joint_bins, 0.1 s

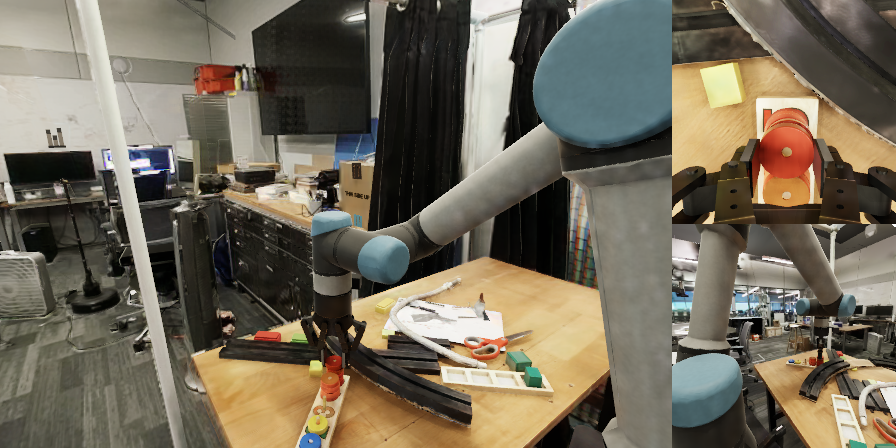R joints -180 -75 114 -129 -90 55, 512 138 76, 0 1 -100, -82 -58 0, 34. Camera 31 547 524, 73 -64 -25, -66 -75 -2

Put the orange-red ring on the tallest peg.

128 128 128 128 128 128 22
